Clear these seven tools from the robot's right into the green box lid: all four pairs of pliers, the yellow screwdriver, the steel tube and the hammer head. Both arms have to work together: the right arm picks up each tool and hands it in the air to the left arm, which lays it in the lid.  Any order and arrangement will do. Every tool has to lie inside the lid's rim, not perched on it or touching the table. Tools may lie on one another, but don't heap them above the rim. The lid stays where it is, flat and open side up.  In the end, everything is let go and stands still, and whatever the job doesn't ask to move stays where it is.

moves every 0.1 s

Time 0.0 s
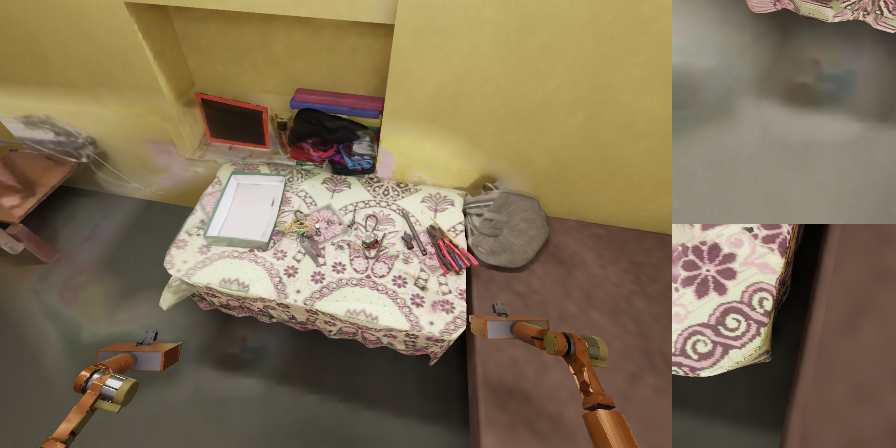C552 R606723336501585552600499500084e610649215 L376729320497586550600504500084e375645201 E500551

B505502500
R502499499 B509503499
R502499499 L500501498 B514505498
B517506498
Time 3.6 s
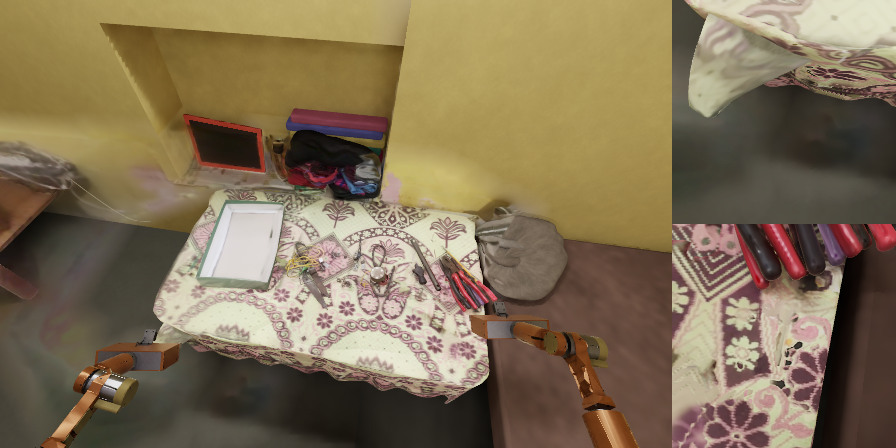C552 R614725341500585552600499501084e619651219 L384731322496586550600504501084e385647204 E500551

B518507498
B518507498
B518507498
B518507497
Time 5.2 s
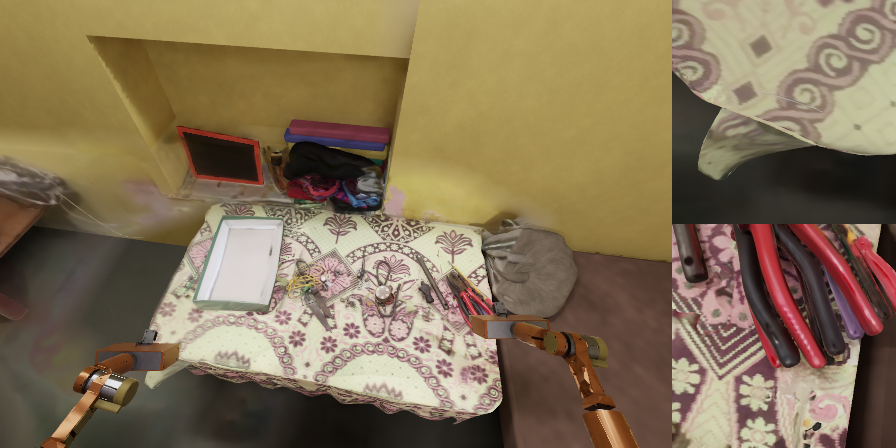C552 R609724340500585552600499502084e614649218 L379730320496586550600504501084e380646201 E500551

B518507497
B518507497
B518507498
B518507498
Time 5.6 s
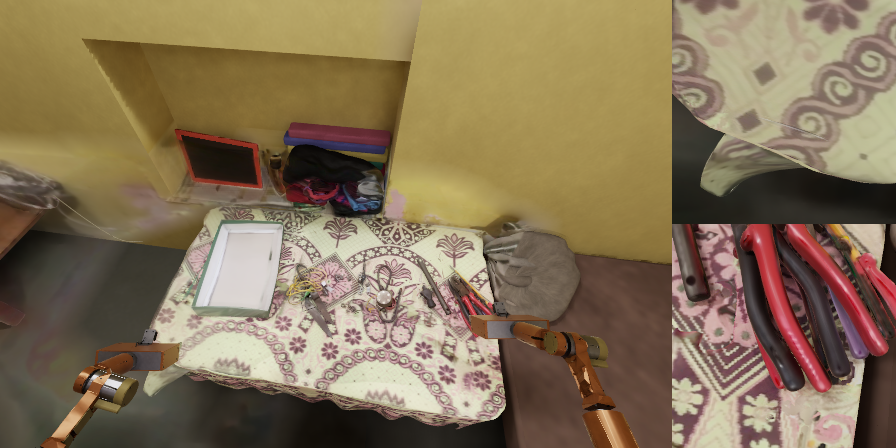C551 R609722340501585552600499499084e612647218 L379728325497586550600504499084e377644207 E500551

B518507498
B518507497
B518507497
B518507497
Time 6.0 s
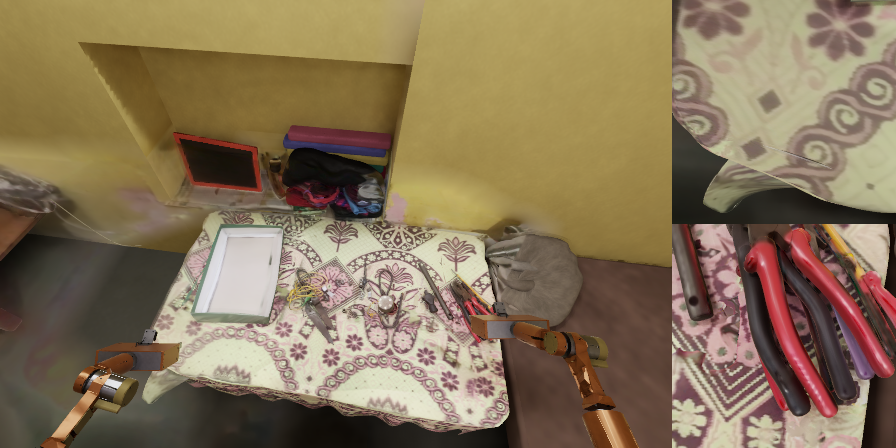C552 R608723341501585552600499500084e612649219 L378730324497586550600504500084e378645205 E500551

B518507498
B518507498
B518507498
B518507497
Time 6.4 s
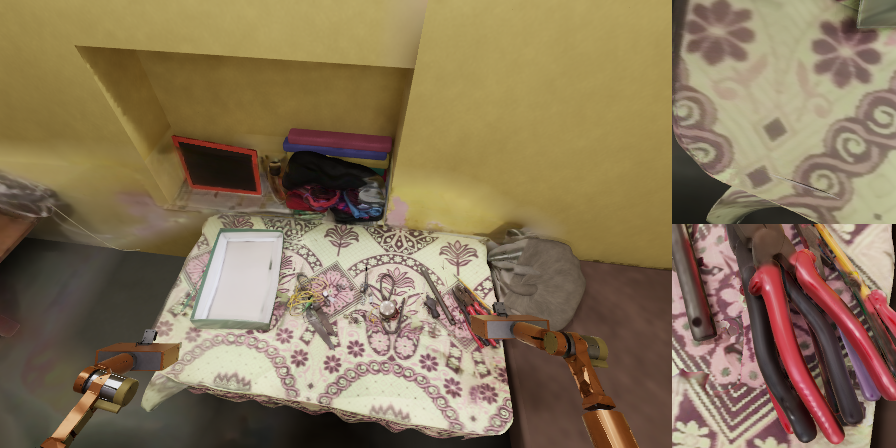C552 R612723340501585552600499500084e615649218 L381729323497586550600504500084e381645204 E500551

B518507497
B518507497
B518507498
B518507498
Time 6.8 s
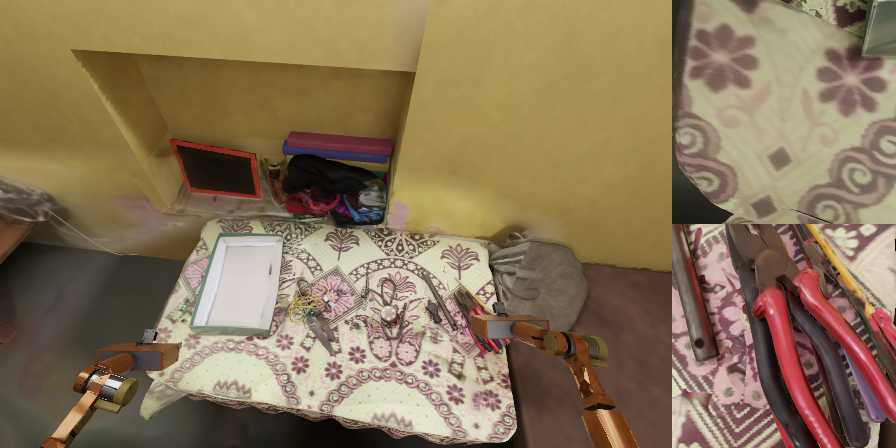C552 R609723344500585552600499500084e613649222 L379729326497586550600504500084e379645207 E500551

B518507497
B518507497
B518507497
B518507498
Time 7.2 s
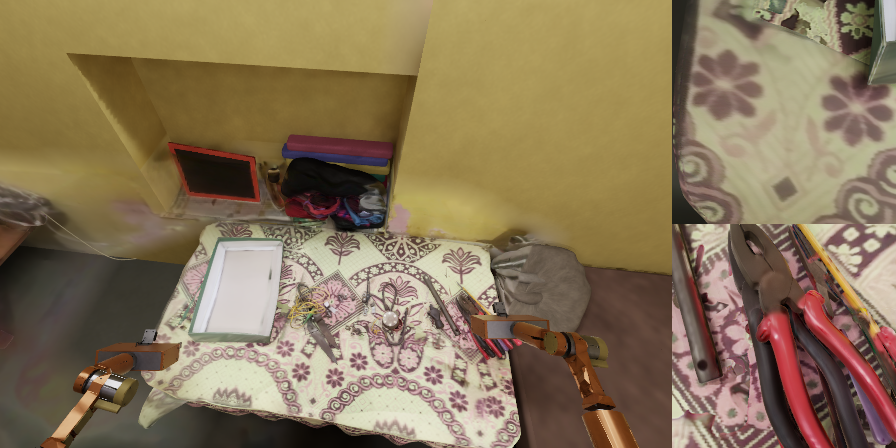C551 R610724342501585552600499500084e613650220 L379730325497586550600504500084e379646207 E500551

B518507498
B518508498
B518508498
B518507497
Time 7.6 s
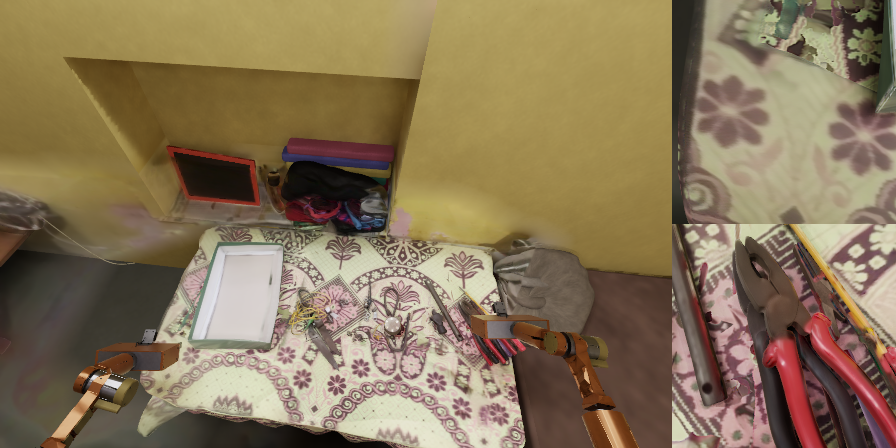C552 R609724341501585552600499499084e611650219 L378730325497586550600504499084e377646207 E500551

B518507497
B518507497
B518507497
B518507498
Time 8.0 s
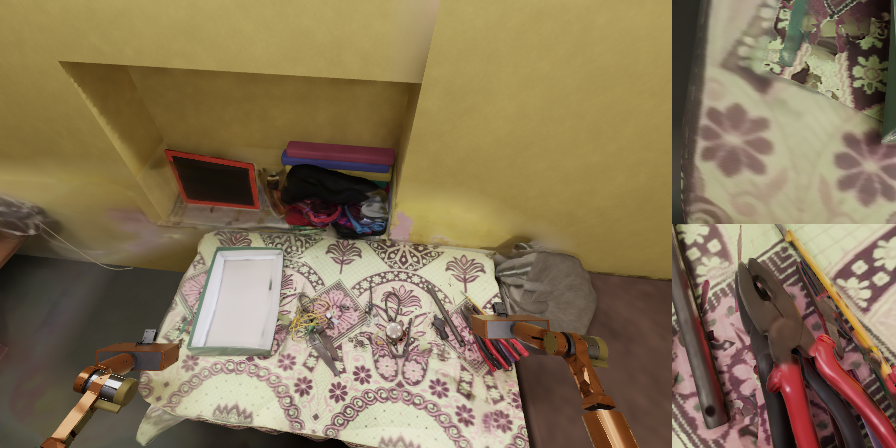C551 R608727343501585552600499500084e611653221 L378733328497586550600504499084e377649209 E500551

B514505498
B509504499
hold
hold
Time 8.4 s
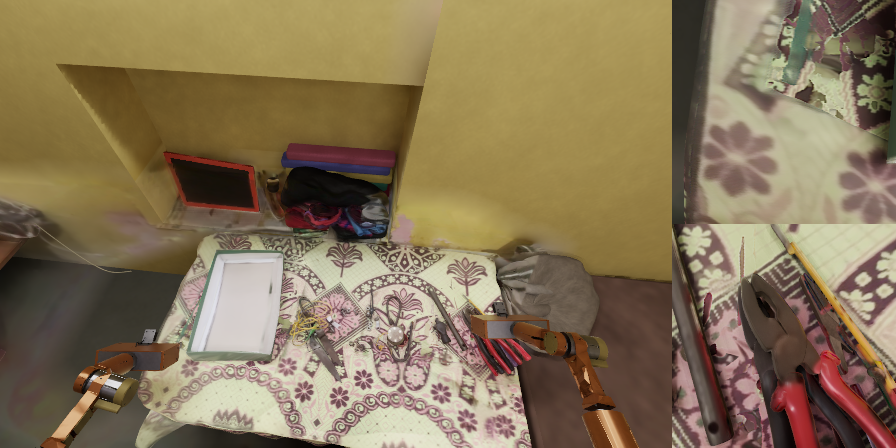C552 R610725342500585552600499501084e615650221 L380731324496586550600504500084e381647206 E500551

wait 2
R496501503497498500500
R492501506494497499500
R486501512490494498460
R480501516486491498460
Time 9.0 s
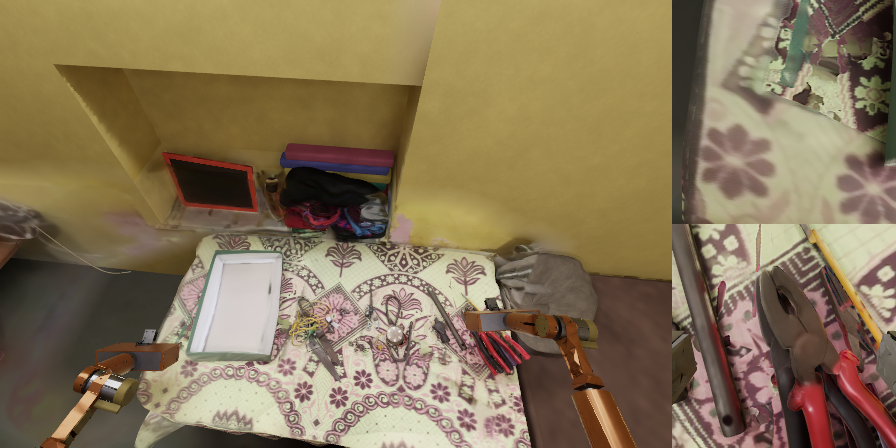C552 R606726344498591541600499507057e614651231 L380731324496586550600504500084e381647206 E500551

R476500521483490497473
R474500523482489497490
R472501524482489497495
R473503523482489497500
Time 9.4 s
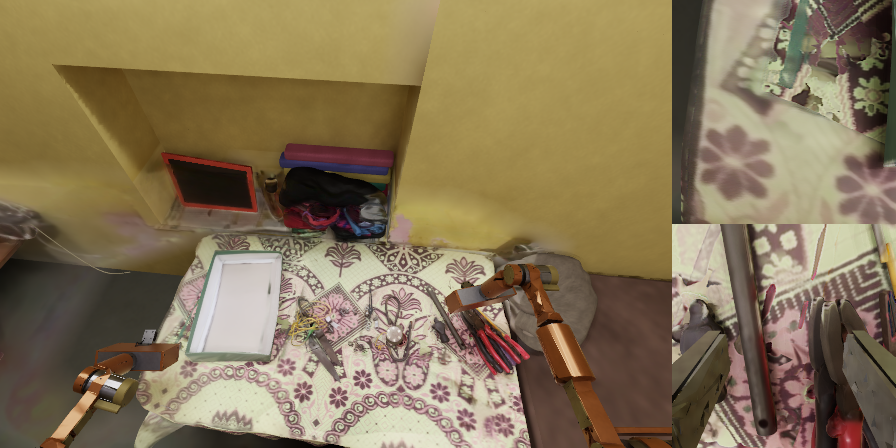C552 R595728352498599514597499524040e609648258 L380731324496586550600504500084e381647205 E500551

R474517523485491498500
R476530522488493498500
R483529515494496499500
R491524508
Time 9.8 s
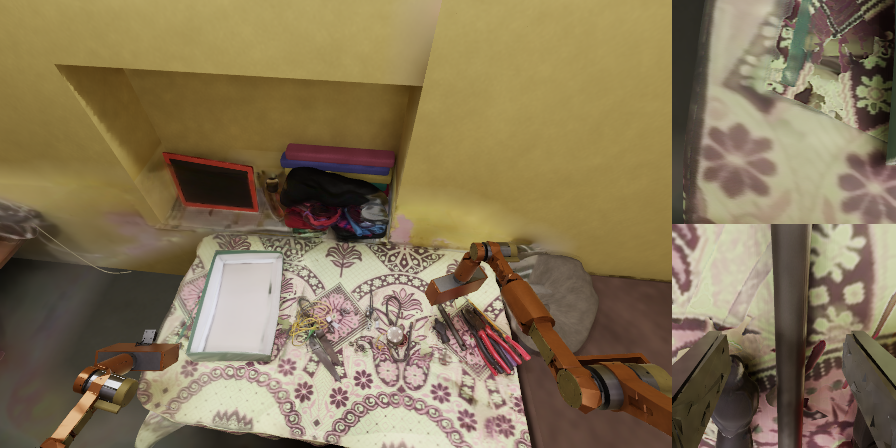C552 R586738360499600500595501533039e603640280 L380731324496586550600504501084e381647205 E500551

R497513503
R499503500
hold
hold
R503502501
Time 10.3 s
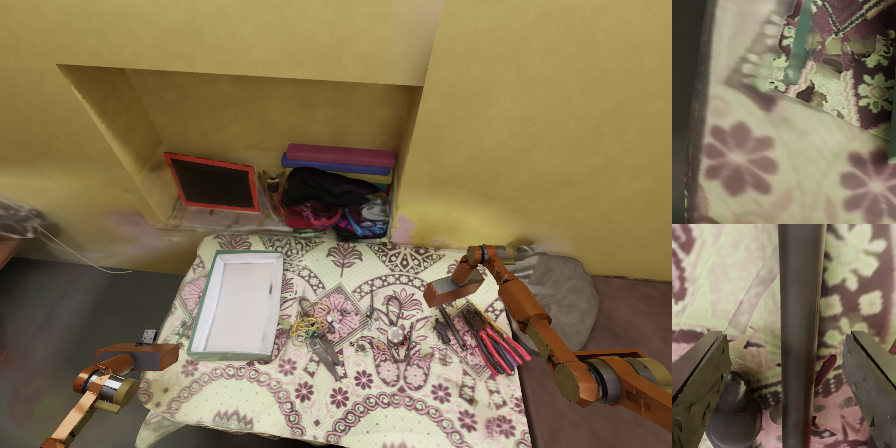C552 R586741359499600500595501533039e602639282 L380731324496586550600504500084e381647205 E500551

R506503502500499500500
R505506501
R501509501
R500511500
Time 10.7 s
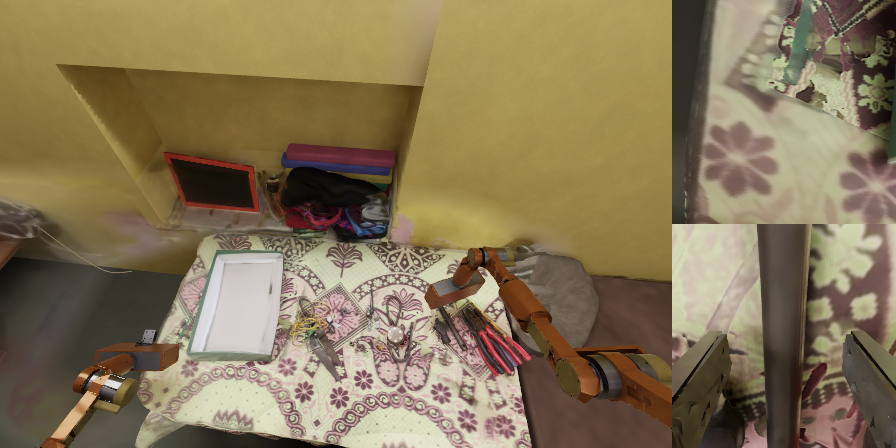C552 R588744359499600500594501534039e603638283 L380731324496586550600504500084e381647205 E500551

R500511500
R500510500
R500508501
R500506500
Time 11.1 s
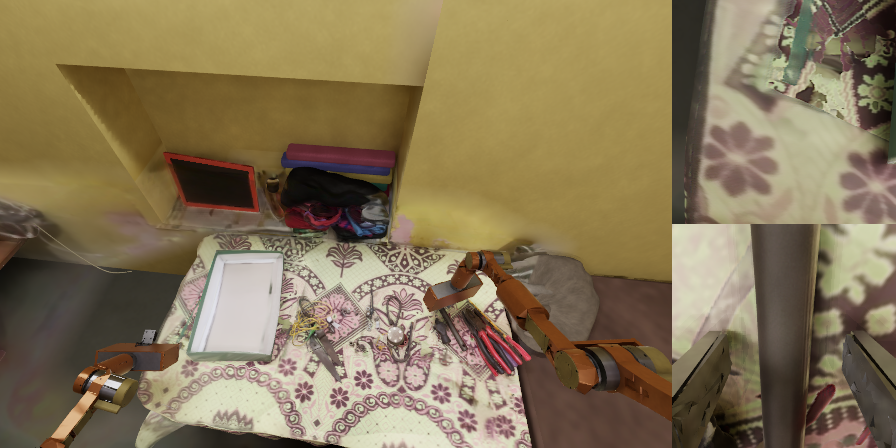C552 R588748359499600500594501534039e602636286 L380731324496586550600504500084e381647205 E500551

R500504500
R500502500500500500461
R500501500500500500461
R500500500500500500481
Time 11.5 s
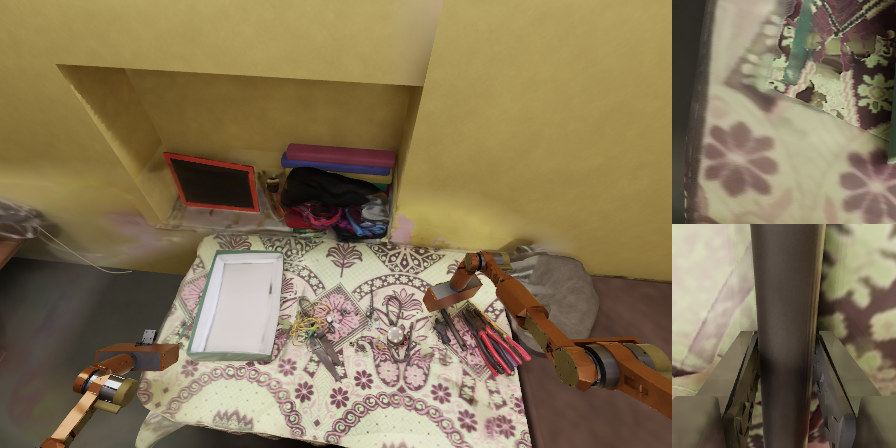C552 R587749360499600500594501533017e602636286 L380731324496586550600504500084e381646205 E500551

R500500500500500500484
R500500500500500500484
R500500500500500500484
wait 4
R500494500 L501490500
R500487500 L501480500
R500474500 L508465499500501500500
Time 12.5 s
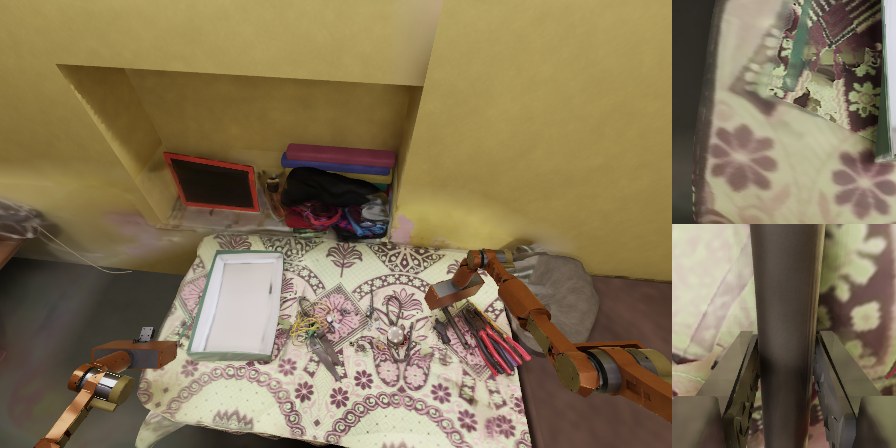C552 R589745360500600500594500534017e603638284 L381724324497586550600504501084e380646204 E500551

R500463499 L514454498500502500500
R493453496500503500490 L534457496500506500460e495497495
R485447493500506500490 L551464493500509500460e500498497
R469459485500512500490 L561479492500510499479
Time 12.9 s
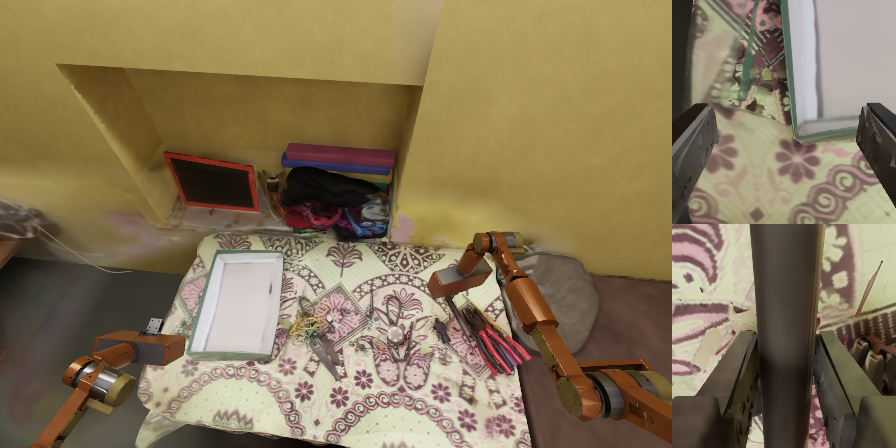C552 R582724356500600500597499526017e598641274 L395707321502586551599504490048e378645201 E500551

R457473479500517500490 L566491492500510499495
R448487474500518500490 L569496492499510499500
R445494474500519500490 L568498492499511499500e508503510
R444497473500520501490 L568498492500511499500e502504514
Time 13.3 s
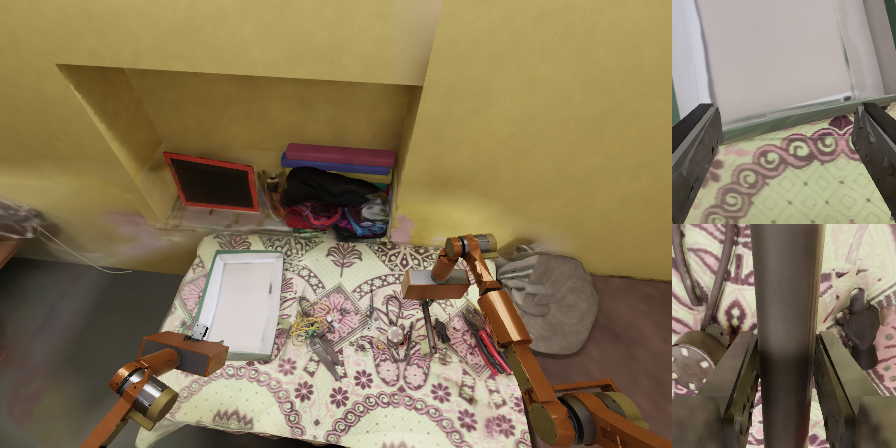C552 R560718347500600501600500497017e584643265 L424706316511587549597502475045e386646202 E500551

R445497473500520501490 L566499492500511500500
R445497473500520500490 L568498492500511500500
R445497474500520500490 L569498492500511500500e513506522
R444497473500519500490e474495486 L569498492500511499500e508506528
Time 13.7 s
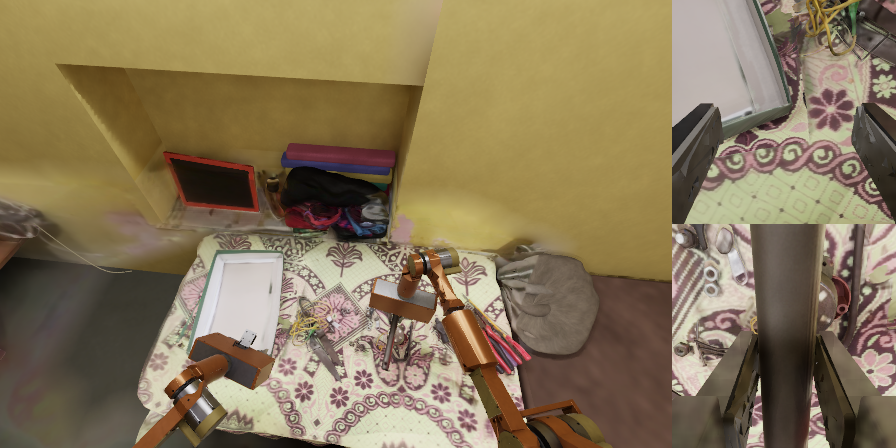C552 R538718335501600500594500466017e569641257 L453705312519587546591501460045e392648209 E500551

R444497473500519500490e478495489 L566498494500511500500
R449497476500518500490 L567497493500511500500
R452497477500517501490 L570497492500511499500e520504532
R463498483500513501490 L565497493500510499500e515503538
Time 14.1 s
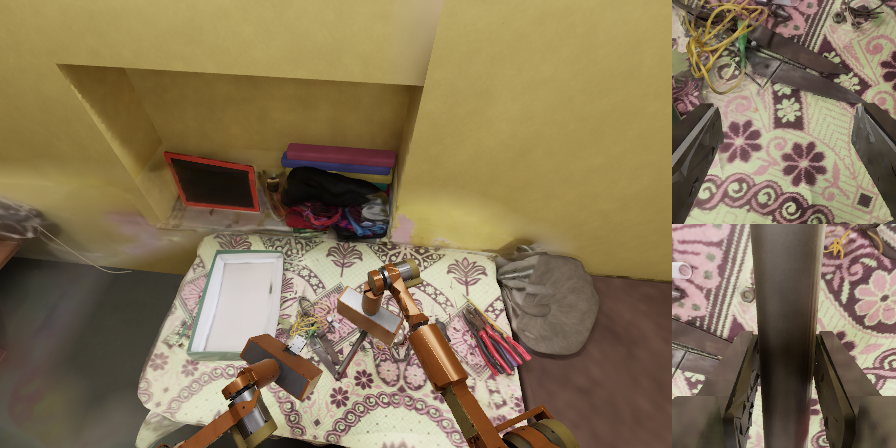C552 R519717326500600500583500444017e560639253 L479704309526587542585500447045e400649219 E500551

R473498487500509500490e498499503 L558498496501510500500
R487499494500505500490e510503509 L544498497501507500500
L533498497500505499500e507500527
L516499498e498501523
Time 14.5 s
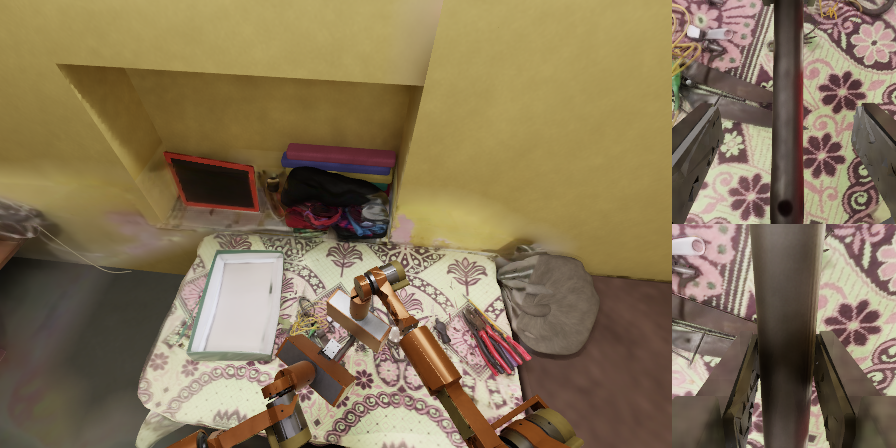C552 R512717323500600500578500438017e560639254 L499704307532586539578500438045e406649230 E500551

L502499502
hold
hold
hold
L503508504
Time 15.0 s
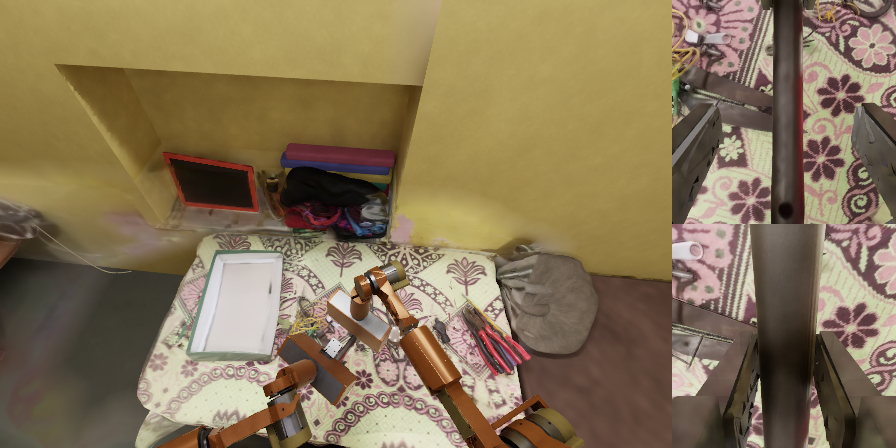C552 R512717323500600500578500438017e560639254 L499705307531586539578500438045e406649233 E500551

L506516508
L508522510500500501490e499499525
L509524512500500501490e499498531
L506518512500500501494
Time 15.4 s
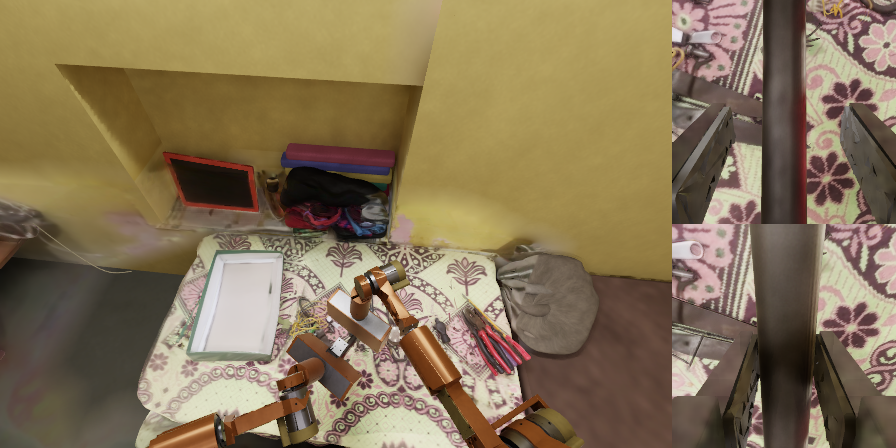C552 R512717323500600500578500438017e560639254 L502714311530587539578501438036e406649240 E500551

L504512508
L502506503500500500465e497499511
L501501500500500500466e495499509
L500500501501501500484
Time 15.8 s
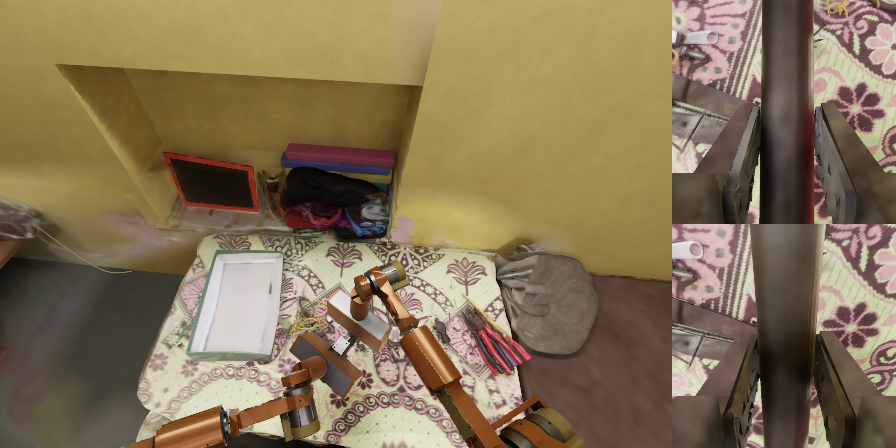C552 R512717323500600500578500438017e560639254 L503716312530587539578501438017e406649244 E500551

L500500501500500500484
L500500500500500500484
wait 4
R500500500500500500518
R500500500500500500518
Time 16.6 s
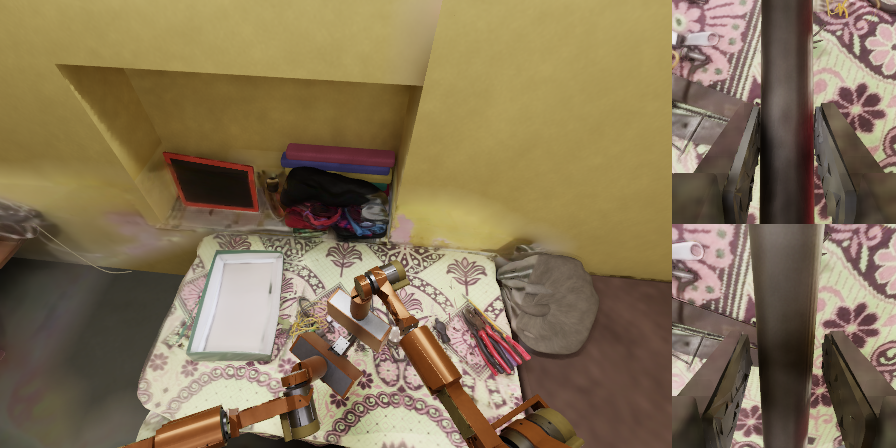C552 R512716323500600500578500438030e560639254 L503716312530587539578501438017e406649244 E500551

R500500500500499500510
hold
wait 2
R501486501
R502473503
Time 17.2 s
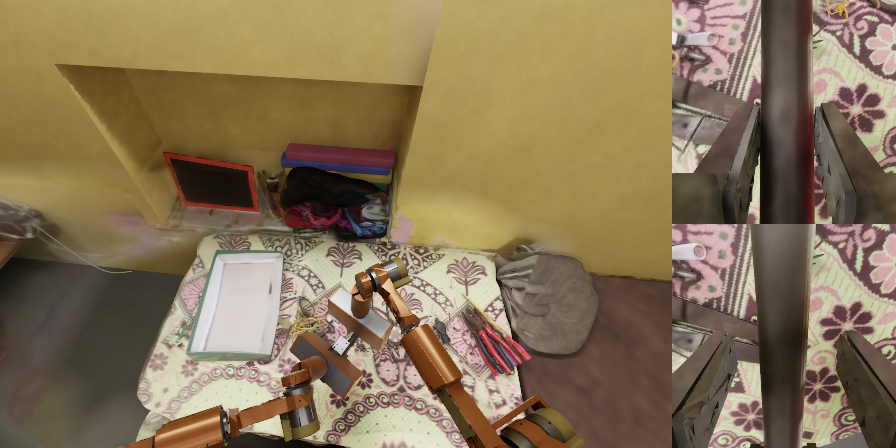C552 R513713324500600500578500438035e562639254 L503716312530587539578501438017e405649244 E500551

R522479509500492500518 L494500495
R542489515500484500518e541513516 L489500490e482501503
R555505517500480499505e554515519 L473501494500495500490e473501501
R559517518500478499500 L461500501500492500490
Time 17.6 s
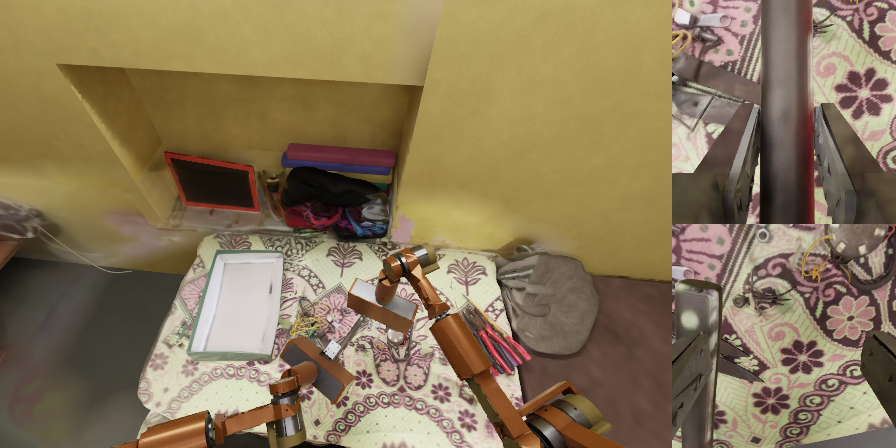C552 R529709329499600500591501459053e575643259 L496715310529587541581500441017e398649244 E500551

R557519517500479500500 L452501512500488500490
R559520517500478500500 L446501522500485500490
R559520517500478500500 L443501526500485500490
R559520517500478500500 L444501526500485500490
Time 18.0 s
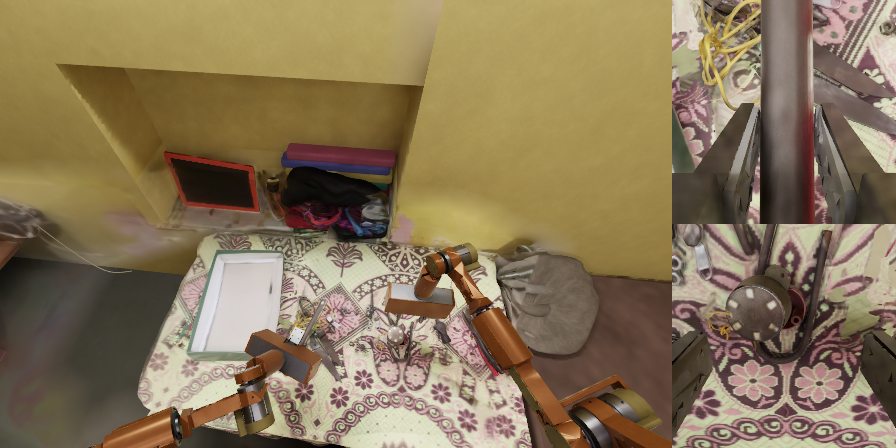C552 R550717336499600500599501488053e592646262 L476716318522587545590500457017e388649241 E500551

R559521517500478499500 L444501526500484500490
R559522517500479499500 L445500525500484500490
R547530513500485500500 L446501525500485500490
R539539510500489500500 L444501526500485500490
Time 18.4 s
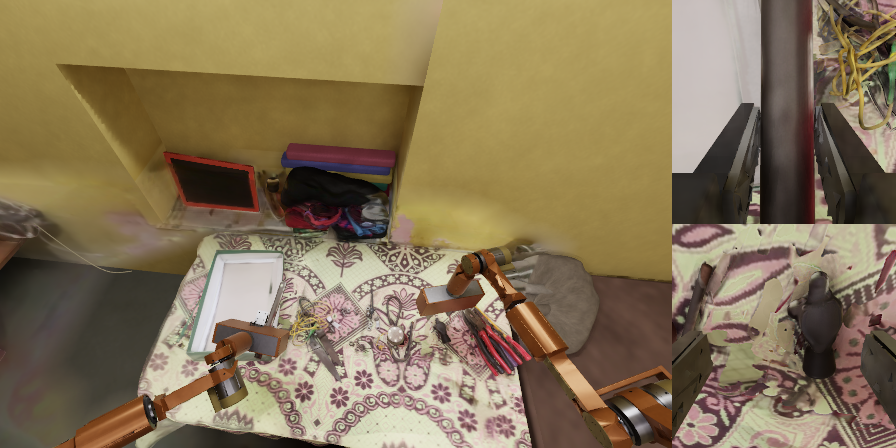C552 R576730343500600500598500520053e609645266 L450716330509587549598500482017e379649240 E500551

R524534506500494500500 L445508525500486500490
R512527503 L447515524500487500490e490499498
R504514502 L456526519500491501490e494499499
R501503500 L465534514500494500490
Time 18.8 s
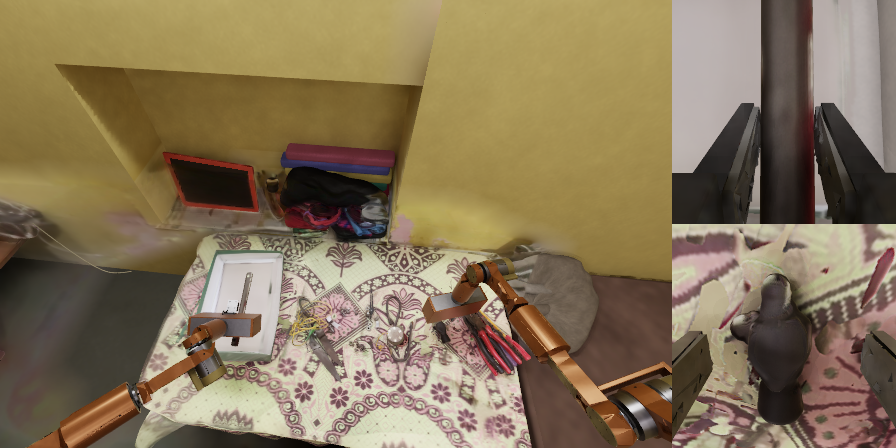C552 R581739344500600500597500522053e611644268 L430724339501587550600500498017e375648240 E500551

L477530509500497500490
L486523506
L494512503
L498503500
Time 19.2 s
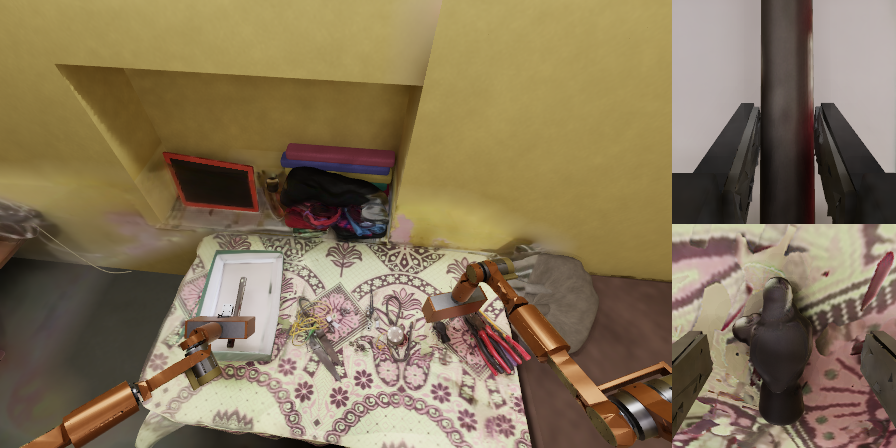C552 R581739344500600500597500523053e610644268 L424732341500587550600500500017e374648240 E500551

hold
hold
R497502498
R495504495500498500500
R496507497 L500508500
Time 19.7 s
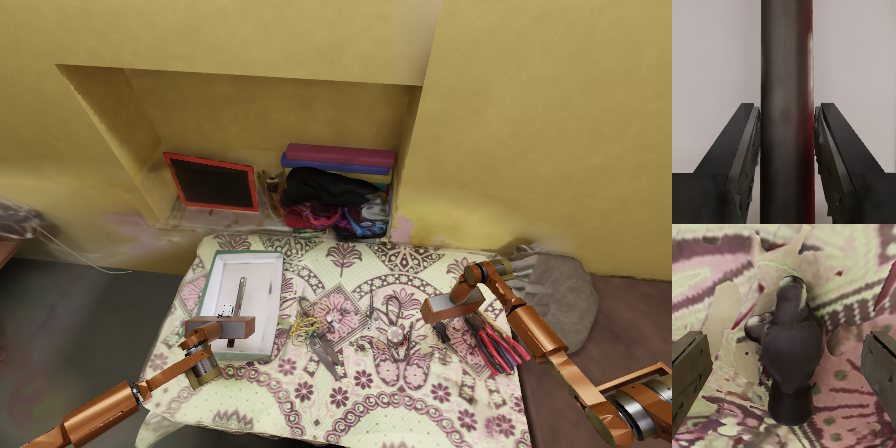C552 R579740343500600500597500524053e610644268 L424733341500587550600500500017e374648241 E500551

R499510499 L499516500
R500511500 L499520501
R500511500 L501521501
R500510500 L501517500
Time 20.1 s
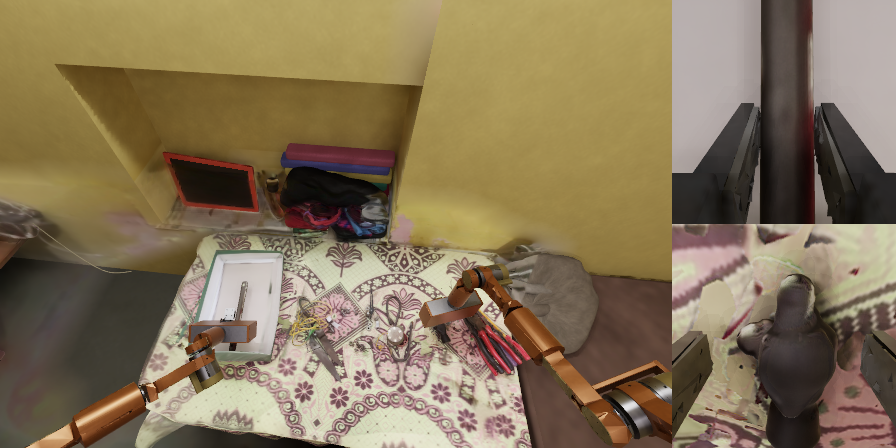C552 R579745342500600500597500524053e609644268 L424741341500587550600500500017e376648242 E500551

R500509500 L501513500
R500506500 L500508501
R499504500 L500506500
R499502500500500500460 L500503500499500500514
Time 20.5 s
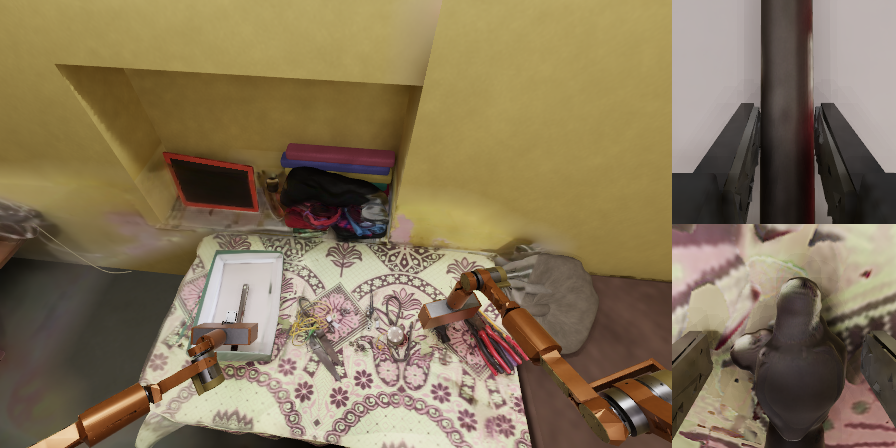C552 R579747342500600500597500524046e608644269 L424745341500587550600500500020e378648242 E500551

R500501500500500500460 L501501500499500500508
R500500500500500500462 L500499501
R500500500500500500462
R500500500500500500462
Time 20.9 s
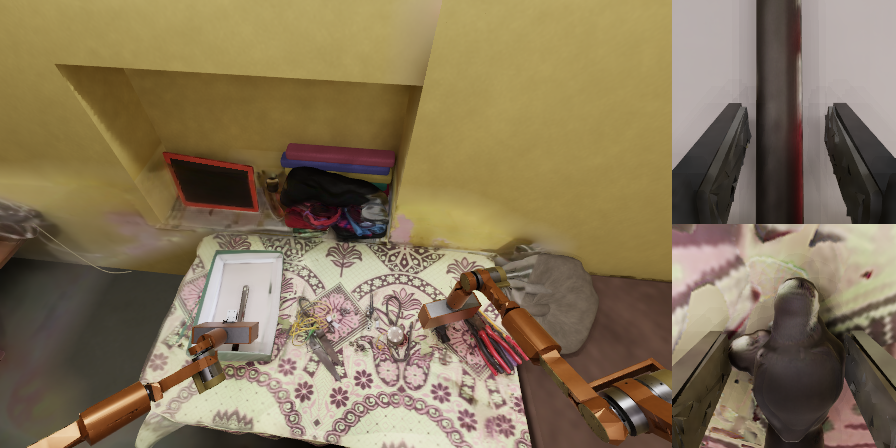C552 R579747342500600500597500524039e608644269 L424744342500587550600499500026e378648243 E500551

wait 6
R500493500 L501491500
R500487500 L501482500
R500473500 L500466500
R500461500 L500455499
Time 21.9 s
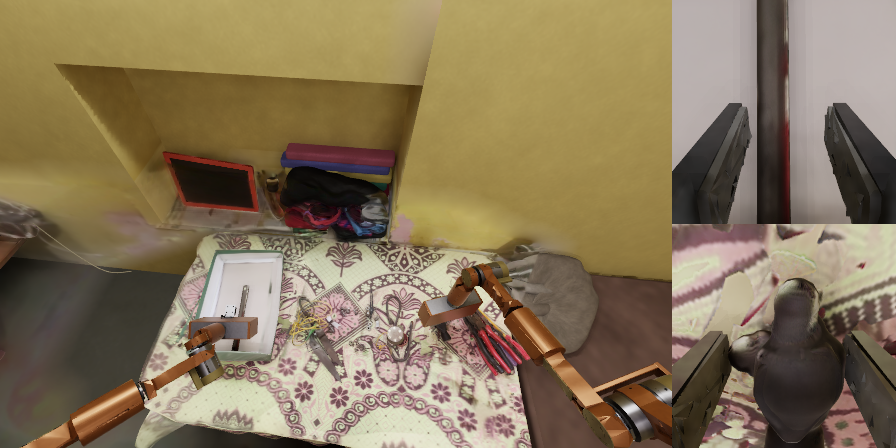C552 R578739342500600500597500525039e609644267 L425733342501587550600499500025e375648241 E500551

R490453497500505500490 L505446497501501500527
R479448494500509500490 L511442495501503500527
R463461490500514500490 L527450489500507500510
R450476486500519500490 L540460484500510500500e514503495
